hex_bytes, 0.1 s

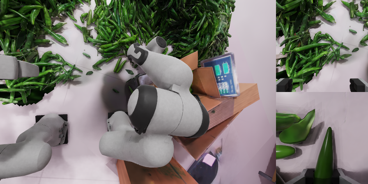R 245 811 132, -12 97 -21, 83 -1 -55, 20. L -327 516 33, 1 100 -2, 100 -1 -7, 78. Camera 826, 27 96 -12, 96 -27 0

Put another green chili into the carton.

804808796800800800CB6800800800800800800000
